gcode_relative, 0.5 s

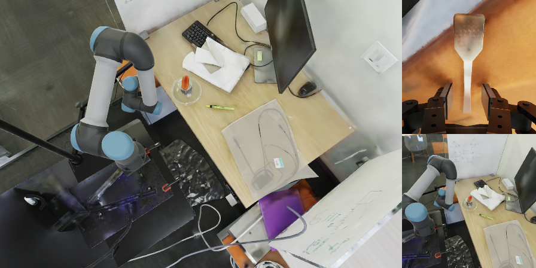R 316 434 -131, 37 38 -85, -72 69 -1, 32. Camera 104 -432 1309, 19 24 -95, 79 -61 0

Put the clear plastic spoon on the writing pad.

G91 G1 X-3.7 Y-2.7 Z7.5 A0.1 B0.1 C-0.3 S0.1
